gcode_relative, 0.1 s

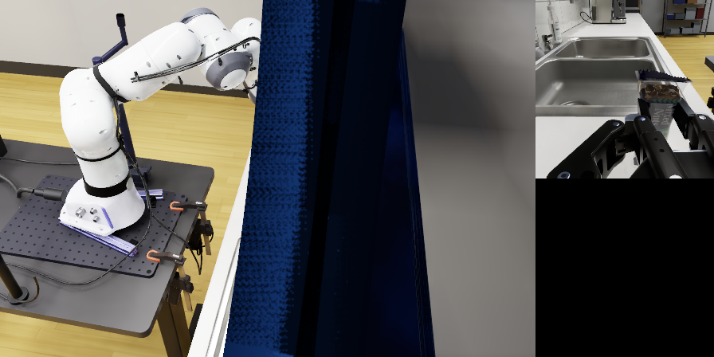R 433 205 310, 4 -99 -12, -100 -4 1, 30. Camera 572 -828 1223, -13 73 -68, 98 18 0

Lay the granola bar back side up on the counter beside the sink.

G91 G1 X-0.1 Y0.6 Z-0.6 A-0.2 B0.1 C0.1 S0.0
